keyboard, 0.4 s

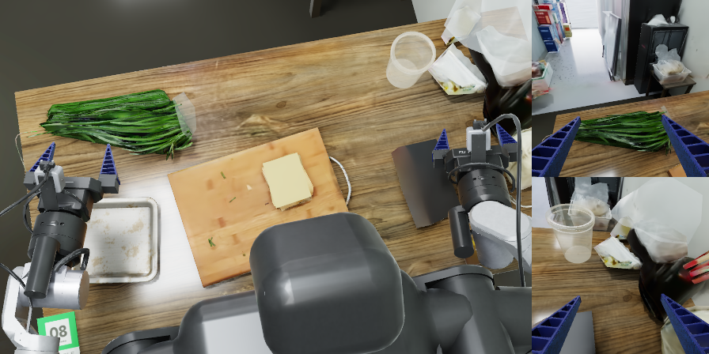R 425 1312 402, 6 48 88, 98 -20 4, 103. L -348 1198 332, 6 26 96, 100 -4 -5, 103. Camera 1444, 0 97 22, 100 0 0

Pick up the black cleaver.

R> a5 f24 s50 k2 q6 j3
